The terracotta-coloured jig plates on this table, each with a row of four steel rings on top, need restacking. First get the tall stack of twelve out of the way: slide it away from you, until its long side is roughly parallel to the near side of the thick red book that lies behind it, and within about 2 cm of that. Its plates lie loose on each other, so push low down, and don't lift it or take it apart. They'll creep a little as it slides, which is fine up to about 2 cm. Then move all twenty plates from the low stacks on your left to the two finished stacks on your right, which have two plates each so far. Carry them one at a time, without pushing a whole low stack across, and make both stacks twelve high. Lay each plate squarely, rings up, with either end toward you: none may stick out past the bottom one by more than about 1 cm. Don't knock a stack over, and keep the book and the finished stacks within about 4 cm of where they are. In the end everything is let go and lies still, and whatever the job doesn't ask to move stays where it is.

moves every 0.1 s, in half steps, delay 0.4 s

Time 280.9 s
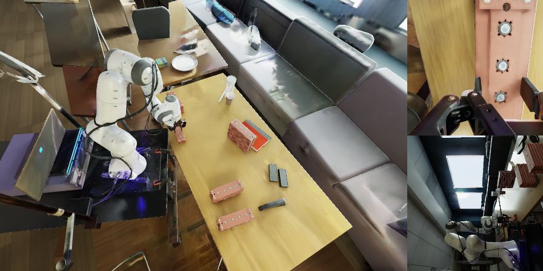C557 R451787442501600501594499534050e422620410

R499522507
R499506507
R501490506
R512468493
R523446480
R538432458499494503490
R548426439499492503490
R551430423499486503490
R552438416499482503490
R552444416499480503490
R549450415499478503490
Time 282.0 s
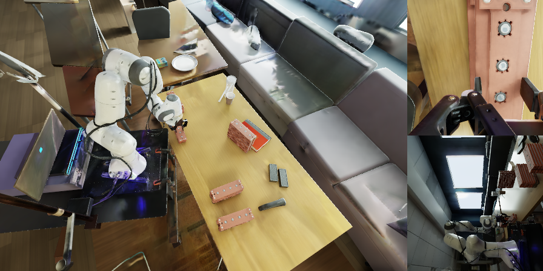C557 R456782439501600501594499534050e421617406

R548452418499476503490
R548456418499474503490
R548458418499472503490
R550458417498472501490
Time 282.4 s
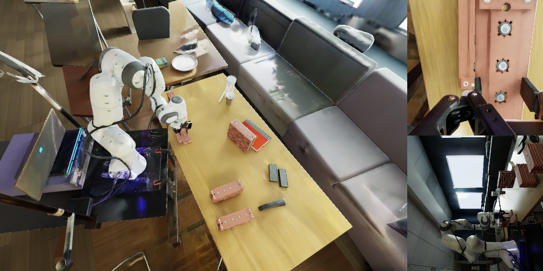C557 R465776427501600501591499541050e423612396

R549460415498470501490
R549462415499470503490
R547464416499468503490
R549464415499468503490
